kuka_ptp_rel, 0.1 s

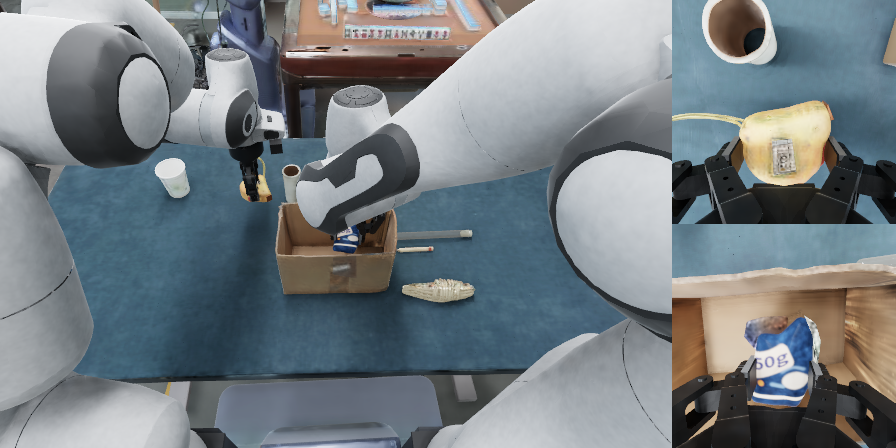R joints 34 -5 -8 -149 -2 145 -12, 395 -57 141, 2 0 -100, -10 -100 0, 40. L joints -9 22 1 -120 0 141 27, 578 162 97, 0 0 -100, -99 -15 0, 68. Camera -85 -18 779, 62 -2 -78, -1 -100 2

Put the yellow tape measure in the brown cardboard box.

R: PTP_REL {A1 -0.39, A2 -1.96, A3 0.09, A4 0.62, A5 -0.70, A6 -2.61, A7 2.17}
R: GRIP(0.1)
L: PTP_REL {A1 -0.92, A2 -1.09, A3 0.42, A4 -0.48, A5 -0.08, A6 -0.68, A7 -3.31}
L: GRIP(27.8)
